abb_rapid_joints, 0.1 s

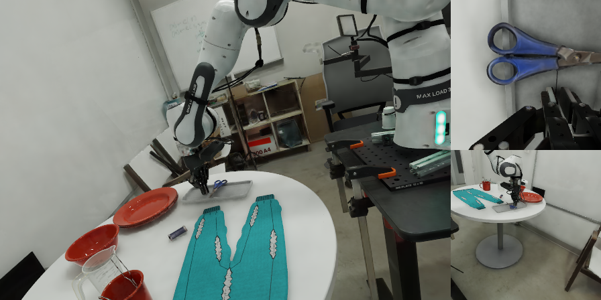R joints -16 58 -2 -86 2 147 -3, 668 -199 18, 2 -1 -100, 25 97 0, 12. Camera 346 679 439, 21 -93 -30, -95 -11 -30
MoveAbsJ [-15.5,57.9,-1.5,-86.2,1.6,146.8,-2.9], vmax, fine, tool0;
g_MoveTo 12.4;

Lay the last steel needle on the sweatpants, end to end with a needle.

MoveAbsJ [-15.5,58.0,-1.5,-86.2,1.6,146.8,-2.9], vmax, fine, tool0;
g_MoveTo 11.2;
